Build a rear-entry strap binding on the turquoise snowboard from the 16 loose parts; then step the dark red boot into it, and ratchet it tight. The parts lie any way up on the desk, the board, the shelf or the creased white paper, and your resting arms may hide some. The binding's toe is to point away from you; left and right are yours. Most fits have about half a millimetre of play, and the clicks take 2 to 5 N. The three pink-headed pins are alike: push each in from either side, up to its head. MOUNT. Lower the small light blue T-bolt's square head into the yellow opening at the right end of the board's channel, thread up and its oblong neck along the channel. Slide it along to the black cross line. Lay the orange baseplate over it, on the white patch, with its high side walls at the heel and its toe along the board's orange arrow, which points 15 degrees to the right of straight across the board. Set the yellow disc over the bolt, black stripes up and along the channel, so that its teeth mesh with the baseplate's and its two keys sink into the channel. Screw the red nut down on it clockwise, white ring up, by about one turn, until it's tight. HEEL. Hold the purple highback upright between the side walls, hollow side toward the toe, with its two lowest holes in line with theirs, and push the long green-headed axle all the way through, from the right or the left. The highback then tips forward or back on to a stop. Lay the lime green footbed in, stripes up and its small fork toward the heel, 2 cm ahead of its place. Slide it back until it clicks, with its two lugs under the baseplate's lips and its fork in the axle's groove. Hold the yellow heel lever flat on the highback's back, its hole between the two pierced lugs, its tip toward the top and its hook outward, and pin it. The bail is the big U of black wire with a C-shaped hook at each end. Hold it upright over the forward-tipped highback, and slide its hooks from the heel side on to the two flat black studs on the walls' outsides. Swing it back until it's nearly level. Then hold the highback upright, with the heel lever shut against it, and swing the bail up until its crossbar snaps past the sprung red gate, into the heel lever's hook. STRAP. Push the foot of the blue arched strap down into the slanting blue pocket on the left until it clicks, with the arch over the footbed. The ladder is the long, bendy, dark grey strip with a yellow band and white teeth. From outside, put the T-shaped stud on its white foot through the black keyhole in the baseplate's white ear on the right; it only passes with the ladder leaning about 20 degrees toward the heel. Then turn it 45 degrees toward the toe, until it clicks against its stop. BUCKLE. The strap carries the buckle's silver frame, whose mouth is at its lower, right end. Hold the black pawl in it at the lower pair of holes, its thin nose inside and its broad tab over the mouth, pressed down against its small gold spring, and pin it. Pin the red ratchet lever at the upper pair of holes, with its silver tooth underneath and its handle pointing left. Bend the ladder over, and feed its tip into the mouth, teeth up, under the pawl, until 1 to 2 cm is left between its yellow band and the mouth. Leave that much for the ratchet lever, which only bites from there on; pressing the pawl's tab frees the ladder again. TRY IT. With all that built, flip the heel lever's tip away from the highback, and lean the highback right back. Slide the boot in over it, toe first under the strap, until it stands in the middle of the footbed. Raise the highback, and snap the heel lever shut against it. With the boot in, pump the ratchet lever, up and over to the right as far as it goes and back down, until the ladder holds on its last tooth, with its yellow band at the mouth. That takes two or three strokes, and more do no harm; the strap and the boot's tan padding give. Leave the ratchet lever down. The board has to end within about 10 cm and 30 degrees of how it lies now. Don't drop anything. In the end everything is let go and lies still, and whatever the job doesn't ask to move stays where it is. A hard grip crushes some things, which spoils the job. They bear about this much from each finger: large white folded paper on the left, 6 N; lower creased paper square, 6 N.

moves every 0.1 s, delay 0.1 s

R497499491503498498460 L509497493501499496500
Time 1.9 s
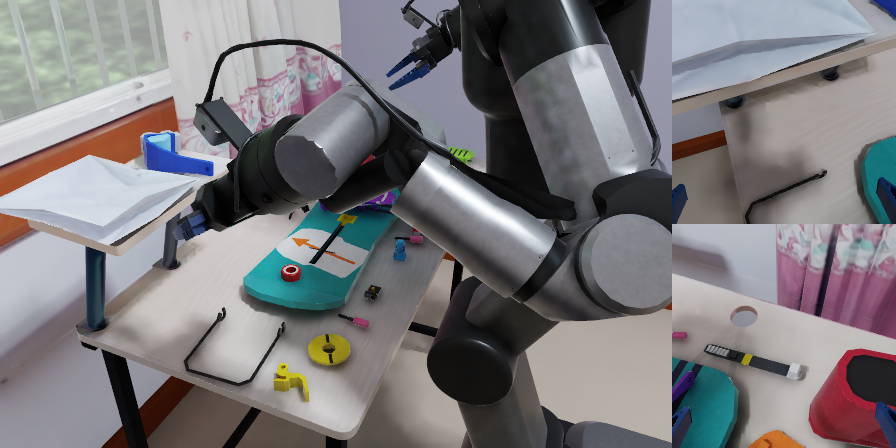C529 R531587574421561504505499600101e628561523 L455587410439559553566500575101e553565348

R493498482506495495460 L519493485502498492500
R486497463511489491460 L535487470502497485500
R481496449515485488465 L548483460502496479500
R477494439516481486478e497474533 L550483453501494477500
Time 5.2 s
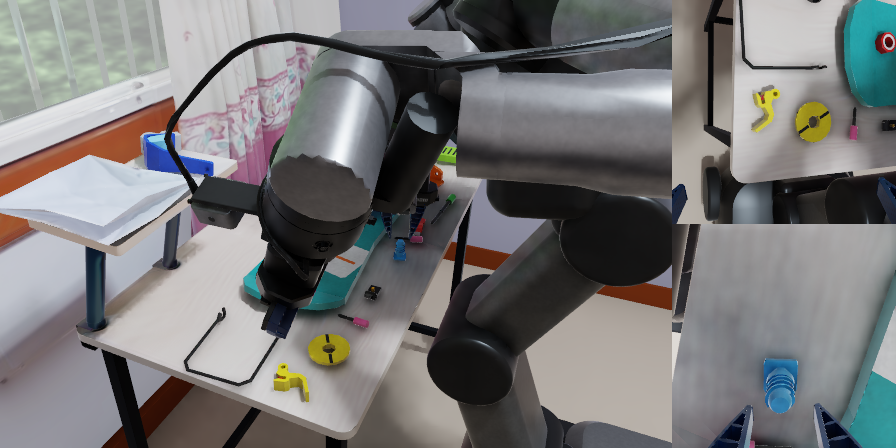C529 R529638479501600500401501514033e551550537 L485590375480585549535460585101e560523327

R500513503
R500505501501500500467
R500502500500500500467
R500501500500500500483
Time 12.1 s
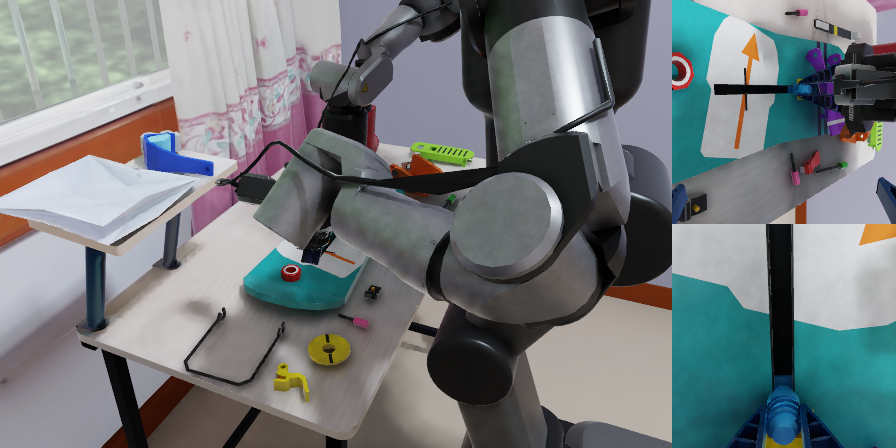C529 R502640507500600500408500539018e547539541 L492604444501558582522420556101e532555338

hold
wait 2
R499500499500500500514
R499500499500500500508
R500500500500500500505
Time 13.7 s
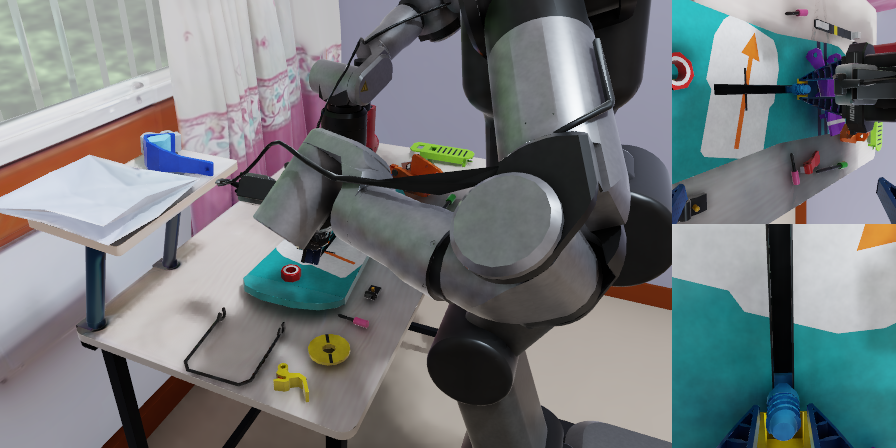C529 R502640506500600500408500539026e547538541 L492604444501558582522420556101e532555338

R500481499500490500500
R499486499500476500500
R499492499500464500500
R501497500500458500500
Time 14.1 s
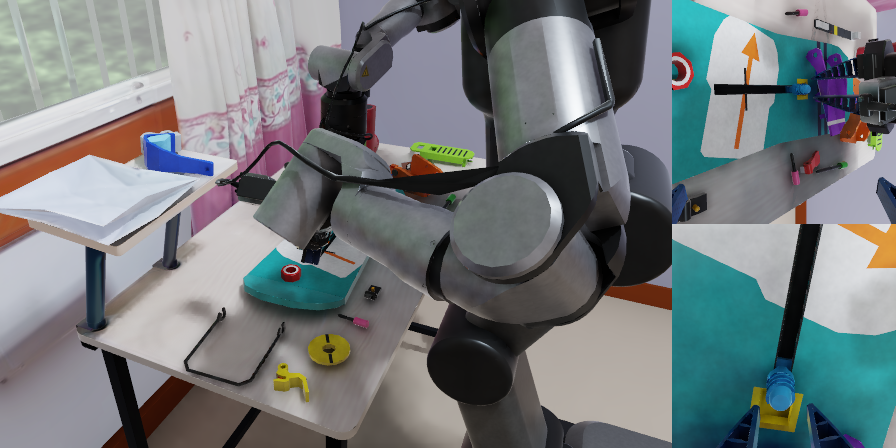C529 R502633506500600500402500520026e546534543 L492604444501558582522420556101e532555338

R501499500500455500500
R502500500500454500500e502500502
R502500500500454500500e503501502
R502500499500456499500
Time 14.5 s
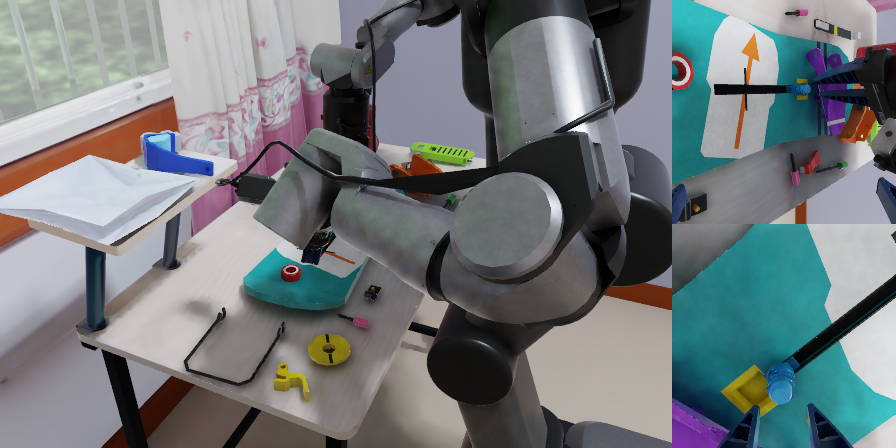C529 R501632506499600500416500445026e546532544 L492604444501558582522420556101e532555338

R502500499500458499500
R500500500500470500500
R501501501500481500500
R501501500500490500500
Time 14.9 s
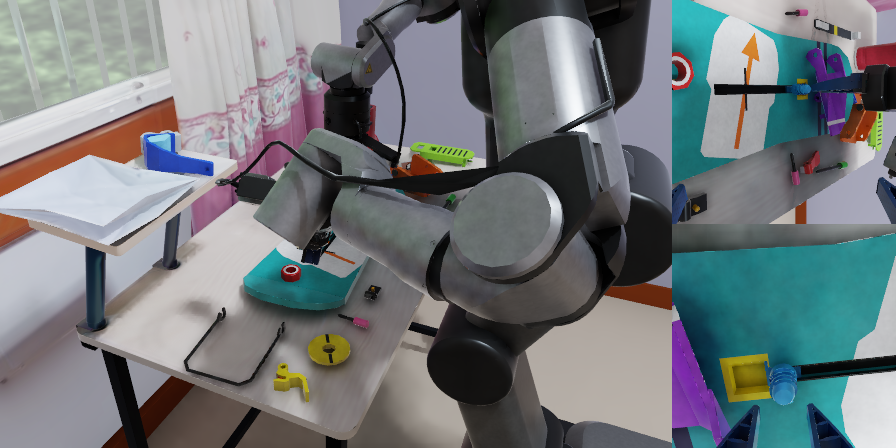C529 R502632506500600500456500410026e546530544 L492604444501558582522420556101e532555338

Re502504500
Re502505500
R502501498
R502501499
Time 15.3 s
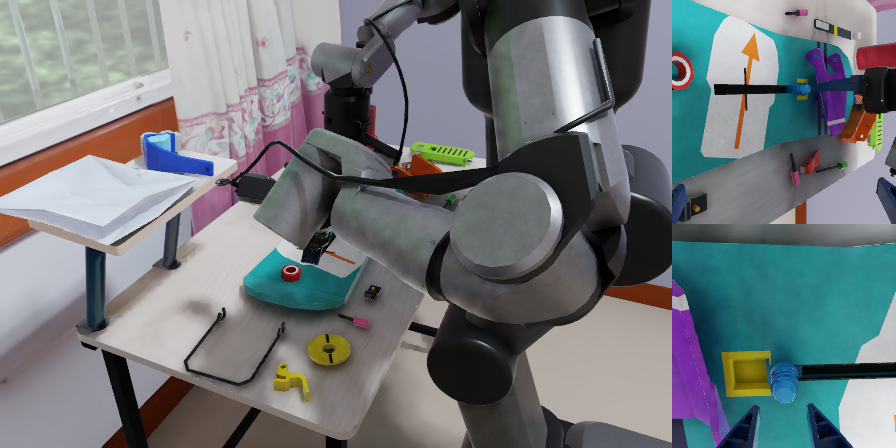C529 R502632506500600500460500408026e547531544 L492604444501558582522420556101e532555338

R502501499
hold
hold
R500506500
R500511500
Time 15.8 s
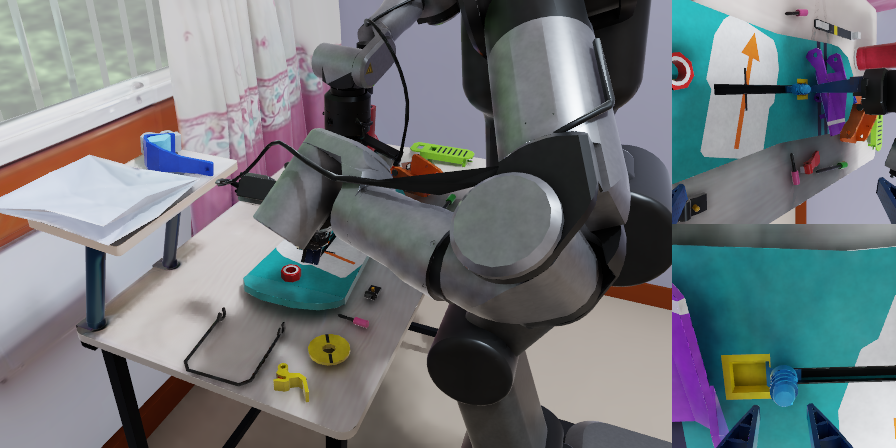C529 R502633506500600500461500408026e547531544 L492604444501558582522420556101e532555338

R501518499
R502523499
R500519493
R496513486
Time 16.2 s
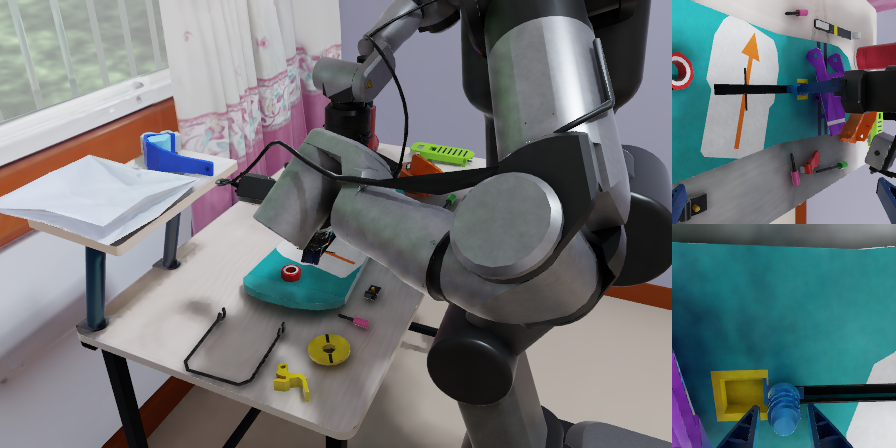C529 R502640506500600500461500408026e546535542 L492604444501558582522420556101e532555338

R491506479
R491502476
R489499474
R487499474
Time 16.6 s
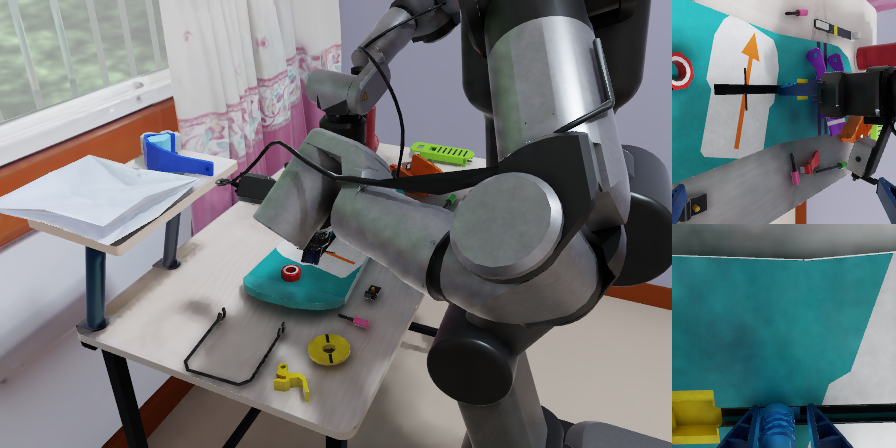C529 R499642498500600500461500408026e542539536 L492604444501558582522420556101e532555338

R487499474e490510480
R488499474e490510480
R490500472
R490499473
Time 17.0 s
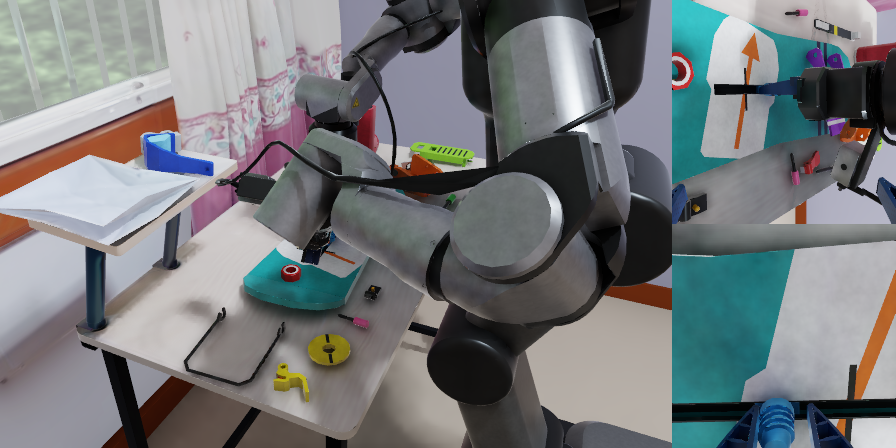C529 R495642487500600500461500408026e537542529 L492604444501558582522420556101e532555338

R490498478
R492499483
R495499492
R498499497
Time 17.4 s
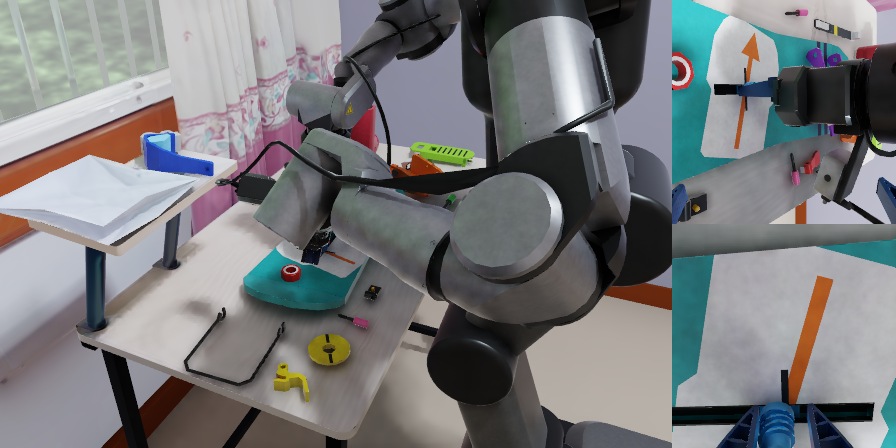C529 R492642480500600500461500408026e534543522 L492604444501558582522420556101e532555338

hold
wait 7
R499494500
R500489500
R501480503497501500500
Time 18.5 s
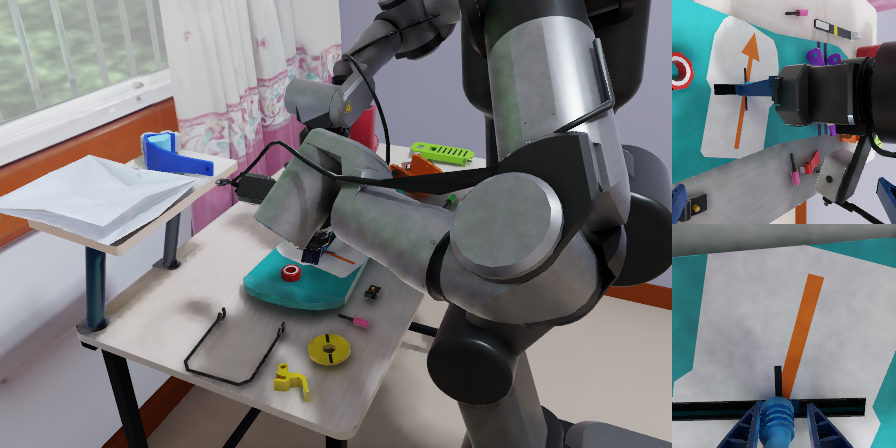C529 R491641479500600500461500408026e534542523 L492604444501558582522420556101e532555338

R502474507496501500500
R506470527491504502500
R511470542485506503500
R518476564487508504500
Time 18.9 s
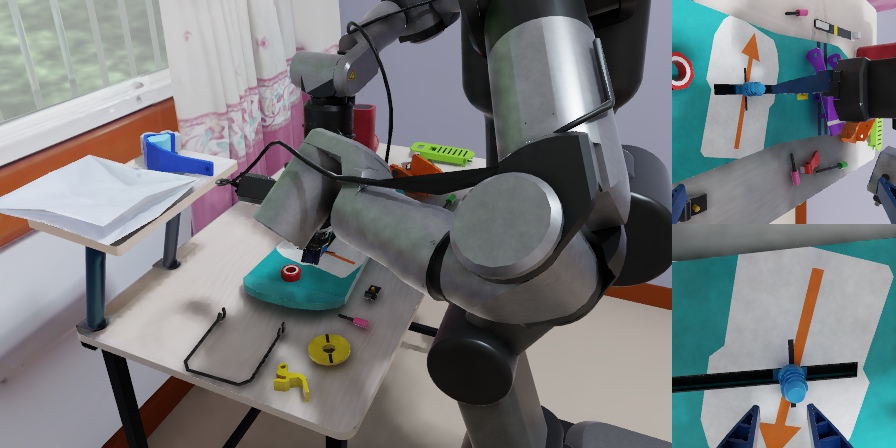C529 R493630485498599489458489410026e540536535 L492604444501558582522420556101e532555338

R522480571489509506500
R529487575495508505500
R533492576500507504500
R539496572502506502500e559483521
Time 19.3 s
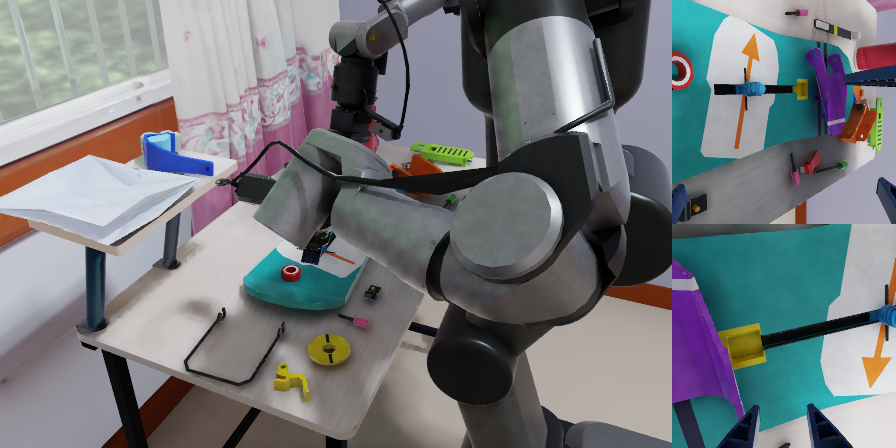C529 R501622511489597478451475416026e563528555 L492604444501558582522420556101e532555338

R543499571504506500500e555484514
R549502566506505498500
R552504564507504496500
R556504561507503494500
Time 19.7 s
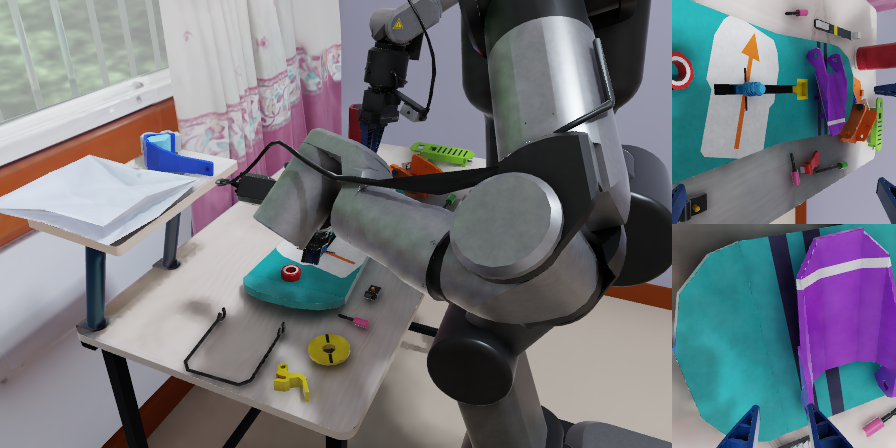C529 R520621542487598485445480419026e586518561 L492604444501558582522420556101e532555338

R559505561507504493500
R560503556507503493500
R559502552507502492500
R545501537505502494500
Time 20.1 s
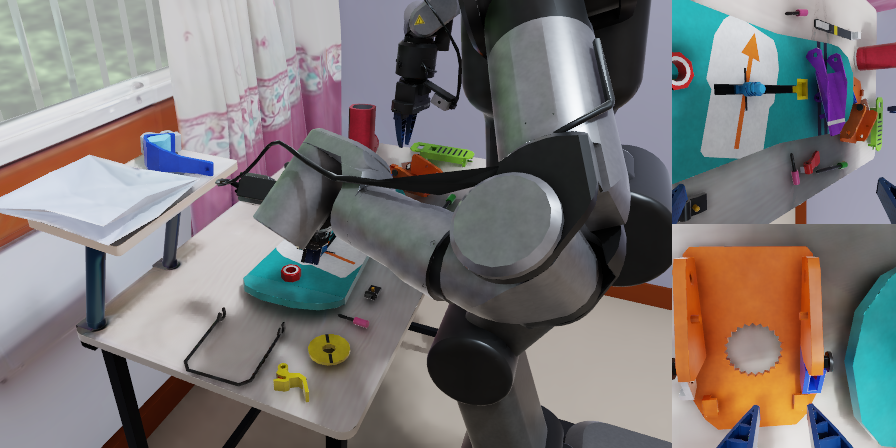C529 R540622563494600494442492419026e597510561 L492604444501558582522420556101e532555338

R532500525504502496500
R516500511
R507500504
R503500501
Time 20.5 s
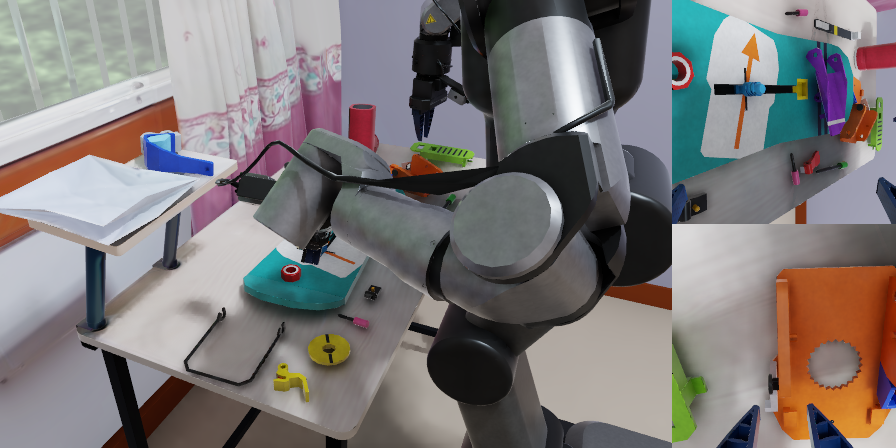C529 R553622574500600500440500420026e601506560 L492604444501558582522420556101e532555338

R502500501
R502501500
R502501500
R502501500
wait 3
R500509500
R500517499
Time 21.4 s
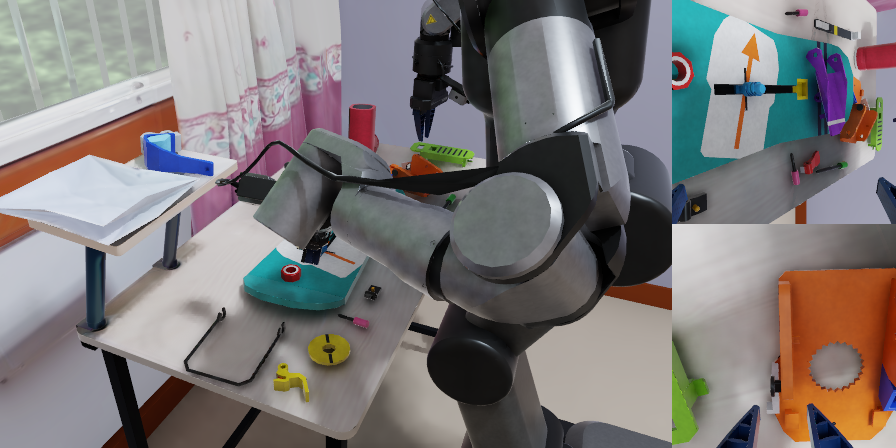C529 R554622574500600500440500420026e601507560 L492604444501558582522420556101e532555338

R501529496
R501537497
R502535496
R501529497
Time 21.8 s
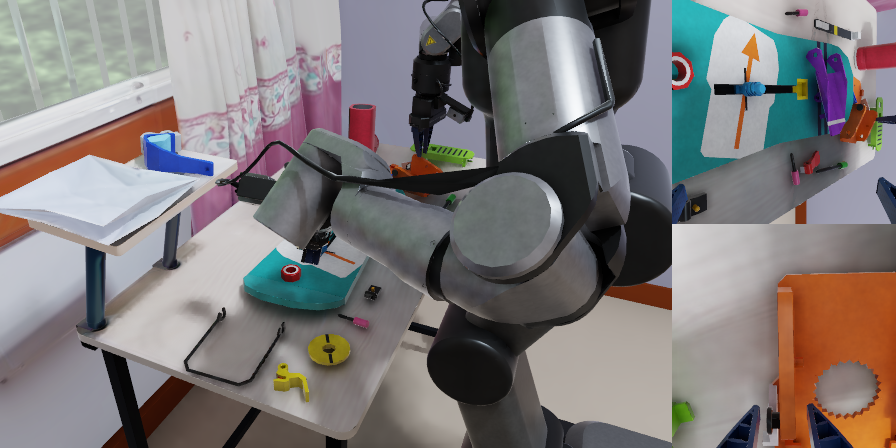C529 R554634574500600501441500420026e598514560 L492604444501558582522420556101e532555338

R500519498
R500512499
R500506500500500500475
R500502499500500499475
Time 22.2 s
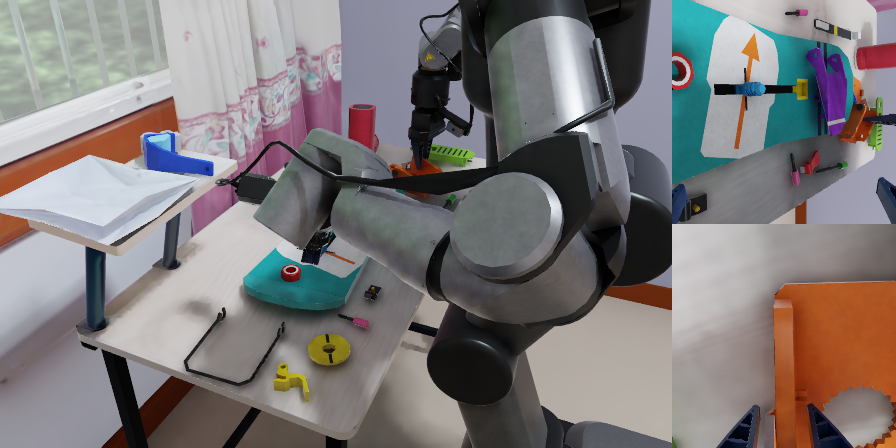C529 R554641574500600500440500420019e596520560 L492604444501558582522420556101e532555338

R500501499500500499489
R500501499500500500493
R500501499500500500492
R500501499500500500492
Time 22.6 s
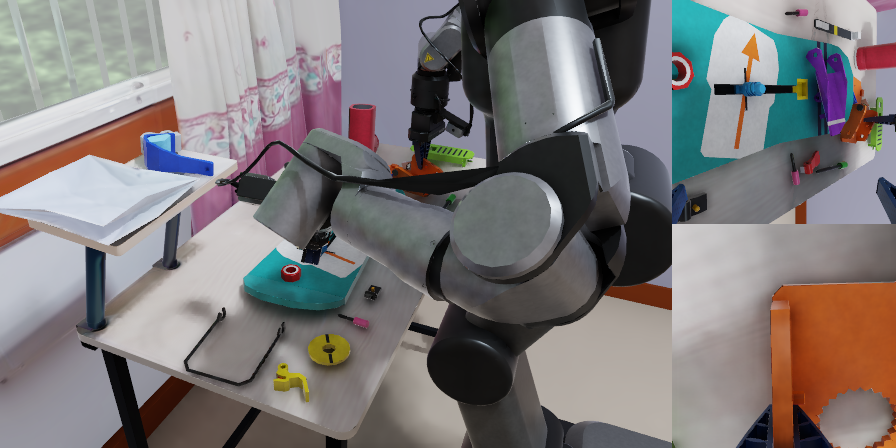C529 R554641574501600500440501420009e596520560 L492604444501558582522420556101e532555338

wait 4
R500496499
R500491499
R499475499
R496462499
R487460488
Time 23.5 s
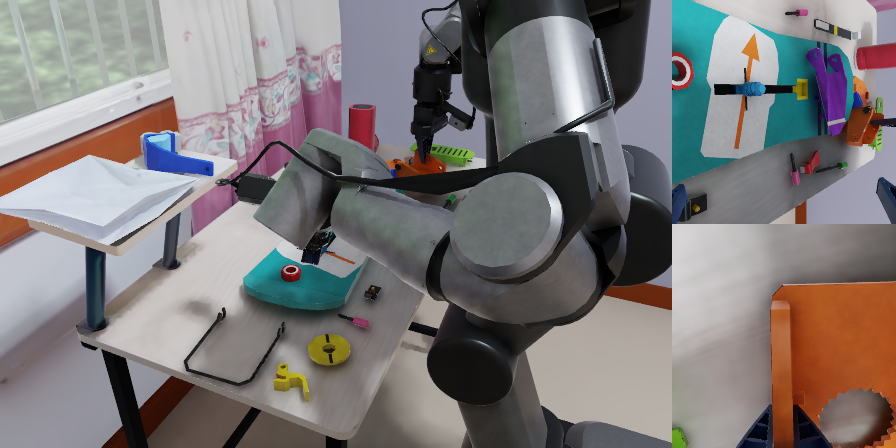C529 R555635573502600500440501420009e597516560 L492604444501558582522420556101e532555338

R481463475
R471477457
R465489447
R461497436498499501492
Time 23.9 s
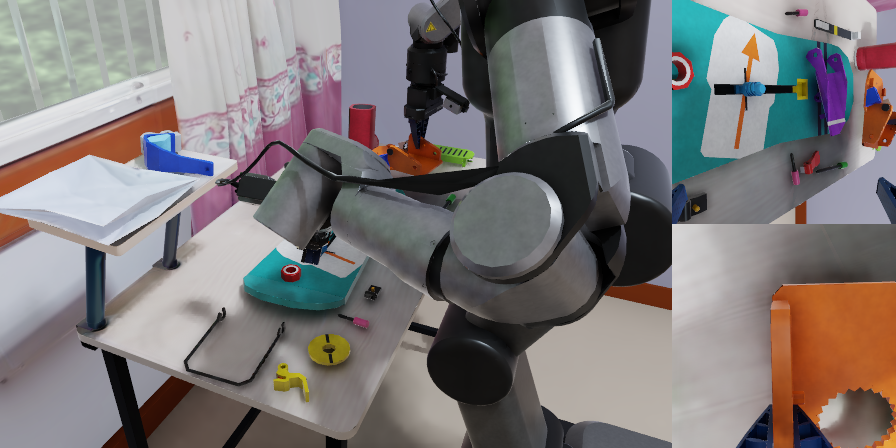C529 R548624561502600501439502421009e597511560 L492604444501558582522420556101e532555338

R460498436
R459498436e468538497
R460497435e464541493
R462499433
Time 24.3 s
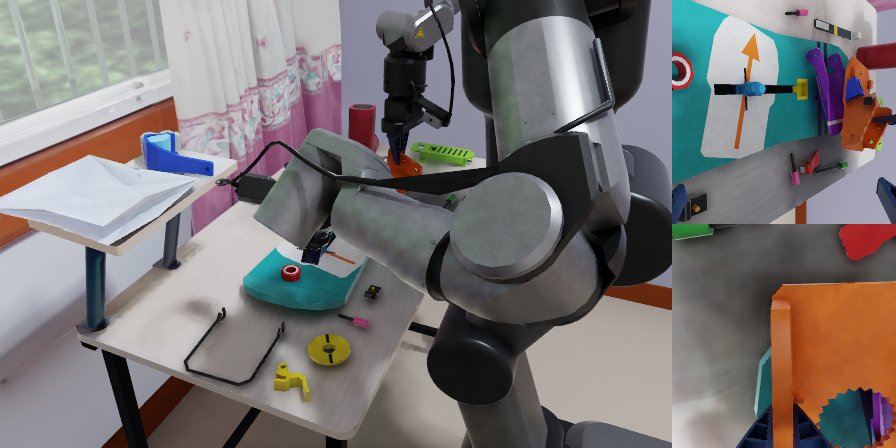C529 R533623536502600501439502421009e584522560 L492604444501558582522420556101e532555338

R462498434
R461497435499499502492
R462498437
R463500438e442513465
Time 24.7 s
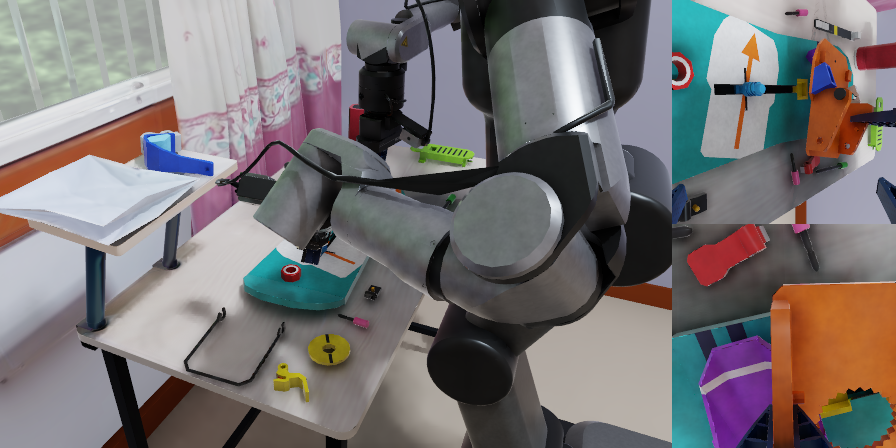C529 R519623513501600500438501421009e568535554 L492604444501558582522420556101e532555338

R464501439e443506461
R471507454
R479514466500500500492
R490522483
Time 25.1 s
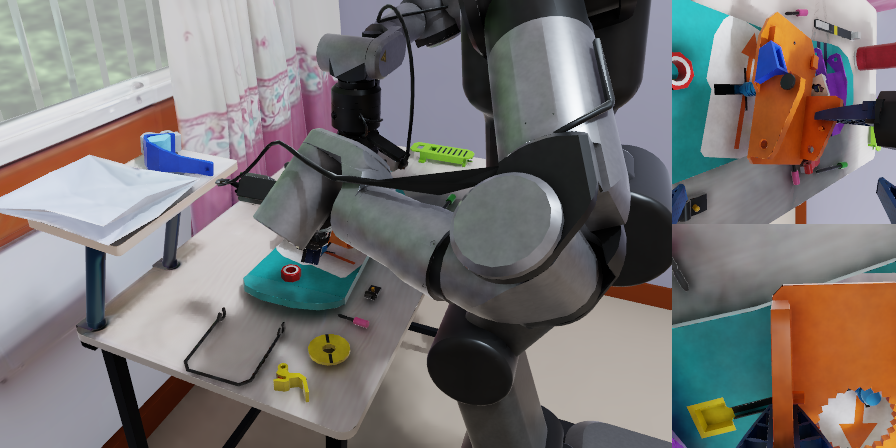C529 R506625490501600499439500421009e547541540 L492604444501558582522420556101e532555338

R495524492e490500489
R500520499e492494495
R499511501
R498504500
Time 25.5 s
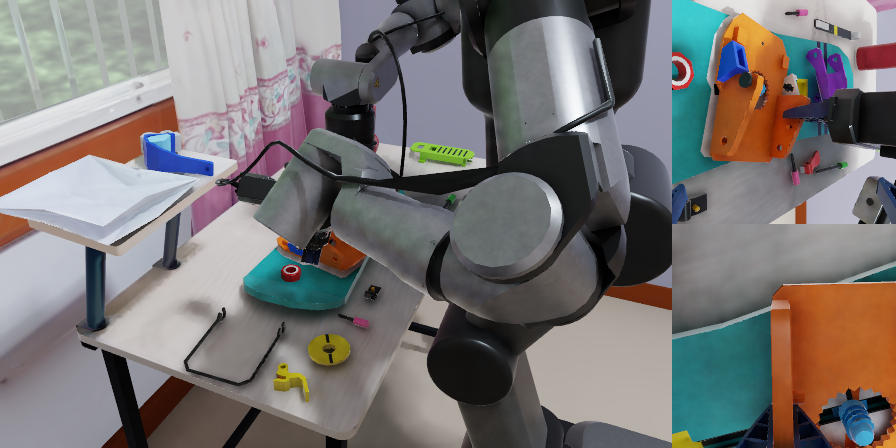C529 R503635486501600499438500421009e542542535 L492604444501558582522420556101e532555338

R499501499
hold
R499500498
R499500498
hold
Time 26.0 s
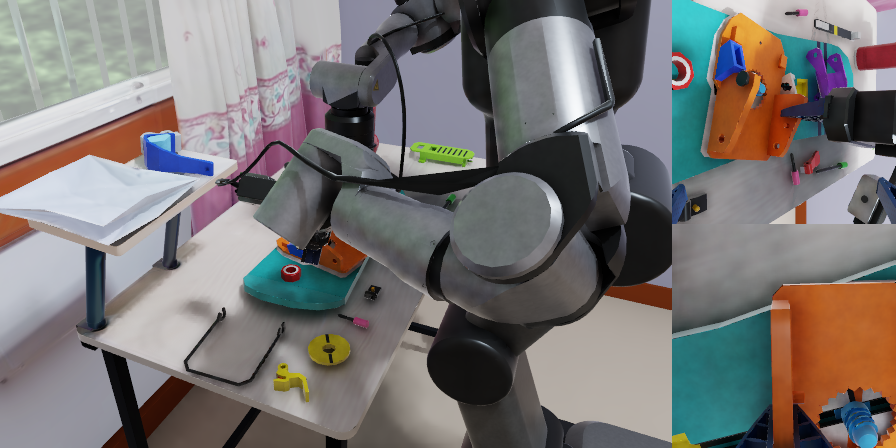C529 R503635487501600500438500421009e542543534 L492604444501558582522420556101e532555338

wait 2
R500503499500500501492
R500506500
R502505500
Re497497499
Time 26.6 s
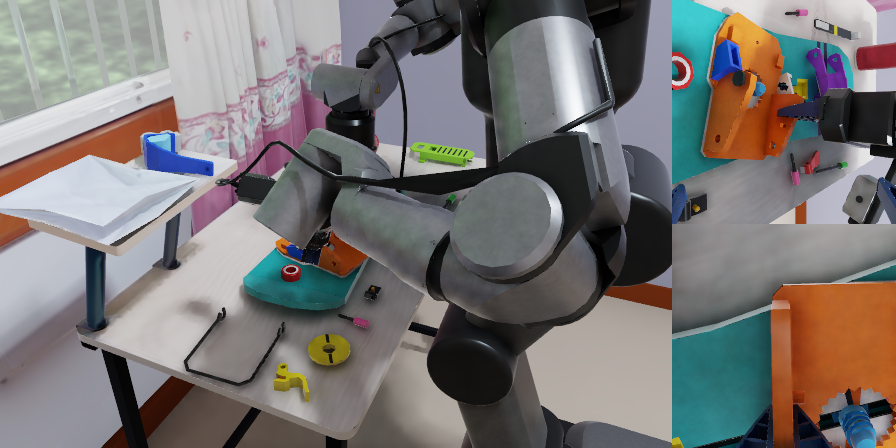C529 R503637486500600499438500421009e542543534 L492604444501558582522420556101e532555338

Re497496499
hold
hold
R499499501501500500492
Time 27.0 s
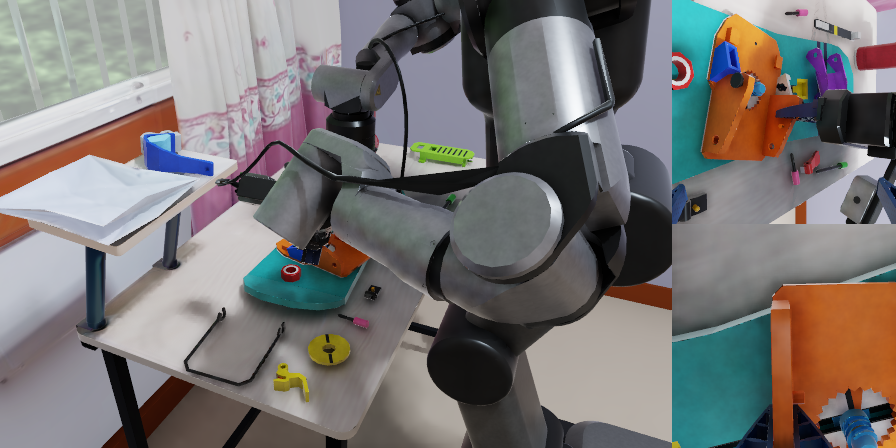C529 R503637486500600499439500421009e542543534 L492604444501558582522420556101e532555338

R499499502
hold
hold
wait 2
R500500500501500501514
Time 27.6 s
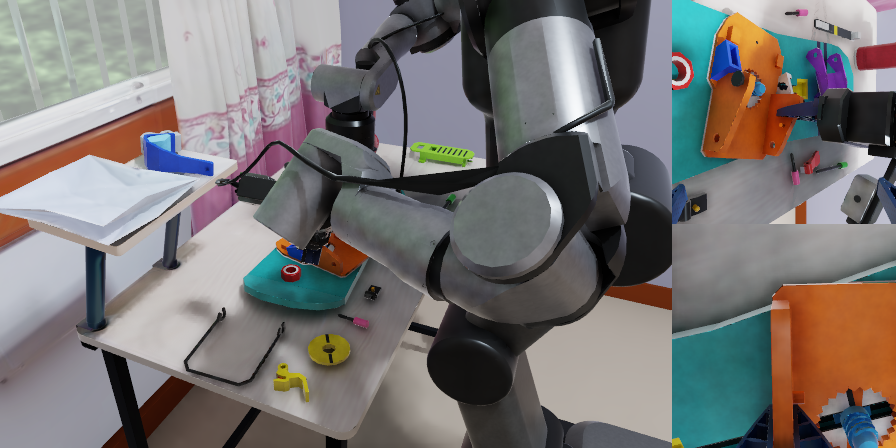C529 R503637486500600500439500421009e541542534 L492604444501558582522420556101e532555338

R500500500501500501509
R501500499500500500505
hold
hold
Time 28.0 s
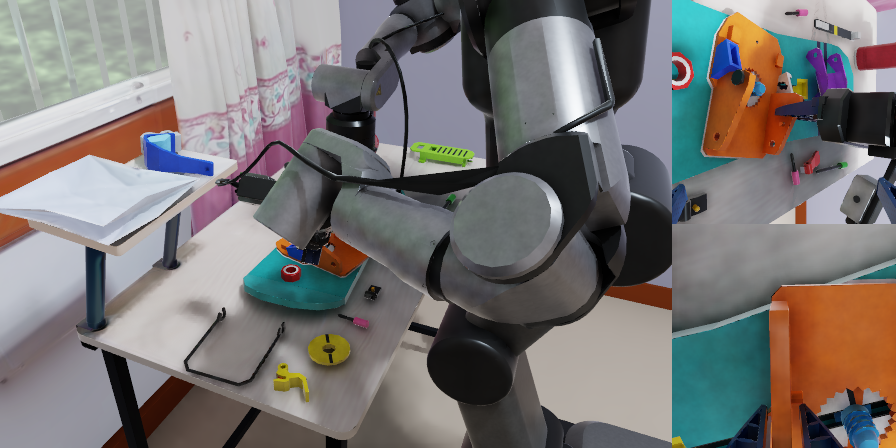C529 R503637486499600501438500421017e541542534 L492604444501558582522420556101e532555338

hold
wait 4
R500495500 L501505494497503504477
R500490500 L501509488494506509477
R498480501 L503517476489514516488
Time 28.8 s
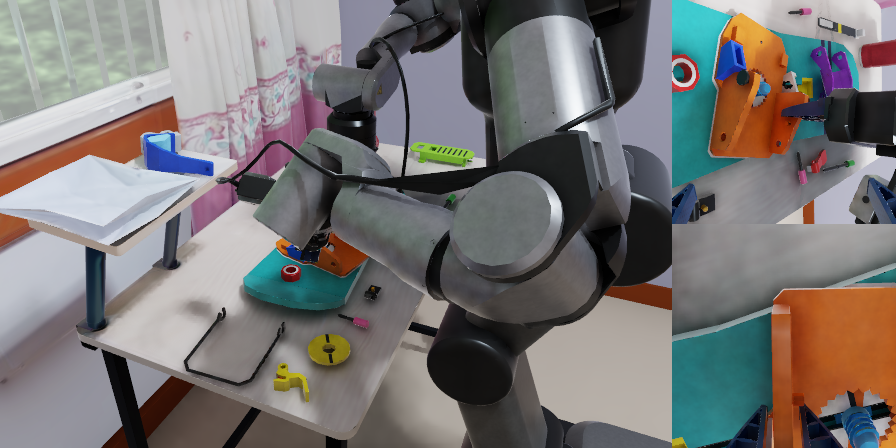C529 R503636486500600501438501421017e541541534 L492606443500560580528423557086e532554337

R498472502 L504524468485520522500
R496465510494499502500e506469523 L504528463483523524500
R496462518489498503500e519465535 L507529461482526524500
R494459537485498506500 L506529460481528523500
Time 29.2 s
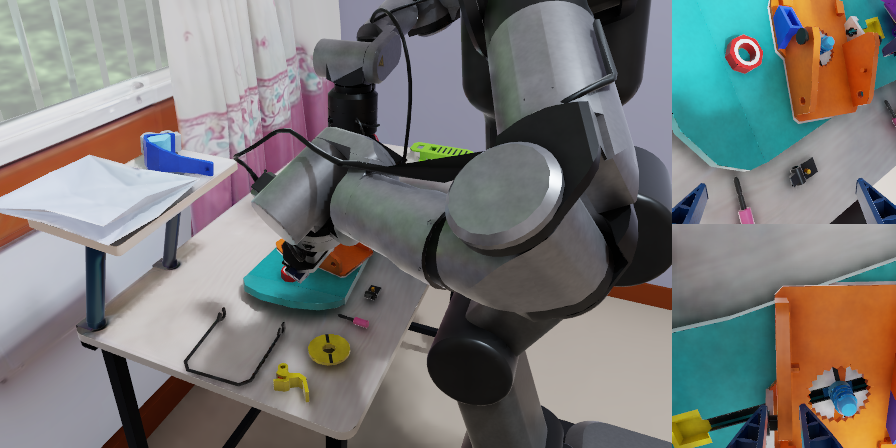C529 R504626486500600496439497421017e542535539 L493614432500573568562447558079e530548334

R495458543478497507500 L507529460480530521500
R496458552476499507500 L506528462482529517500
R495459552477500507500 L505526465483528515500
R495476535487502504500 L503515479490516508500
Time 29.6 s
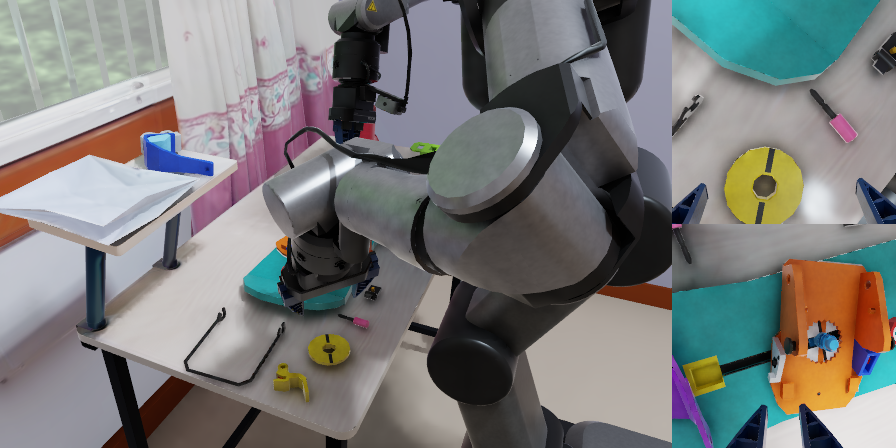C529 R503607504492592462448464423017e565522556 L494628413497590544596489527079e527541332

R496478532488502504500 L504507490495509503500
R498468536481498506500 L501508488494511505500
R496473540485501505500 L501506491495507503500
R497483527490502503500e507508500 L501501498
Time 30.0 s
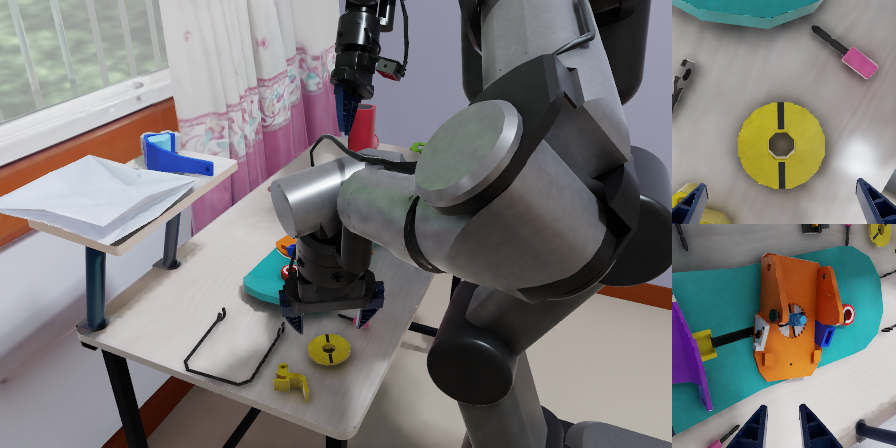C529 R502595517487580442453443433017e575520560 L495632407497594535599499512079e525540331

R498492512495501502500e503506500
R497498504
hold
hold
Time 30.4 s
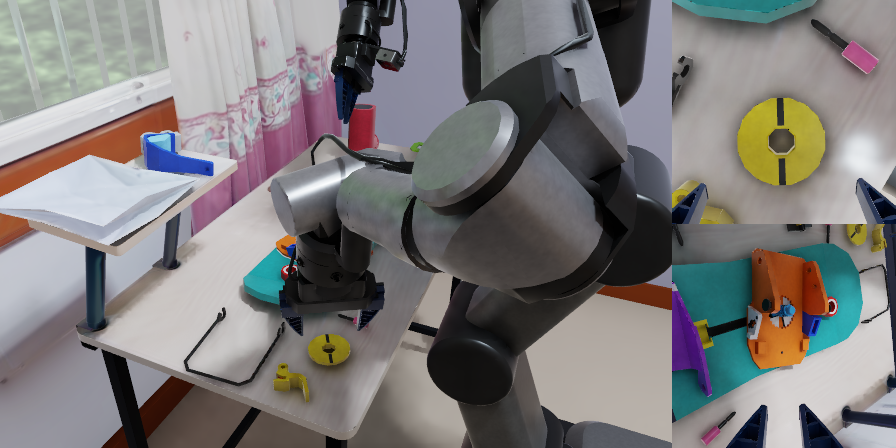C529 R502592522484576437454438437017e577522560 L495632407497594534599500511079e525541332

hold
L500510503
L499521506
L500527509
L499529510
L499521508
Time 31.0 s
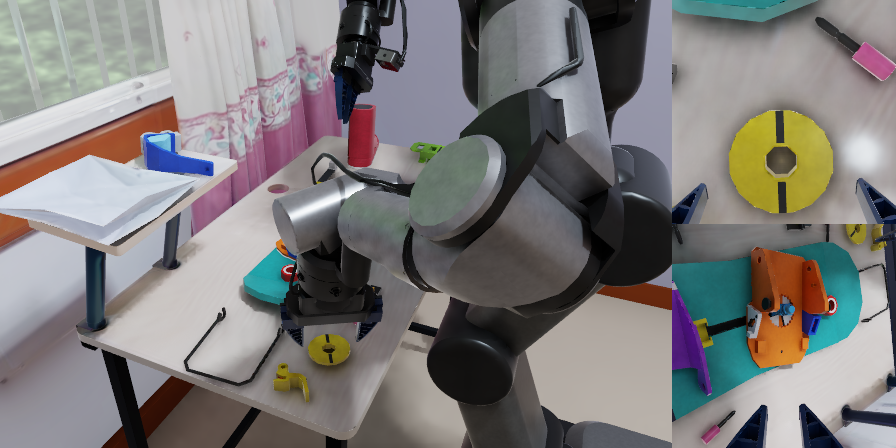C529 R502592522484576437454437437017e577522560 L495641409497594534599500511079e526547335

L499513505
L499506502500500499460
L500502501500500499460
L500500500500500500460
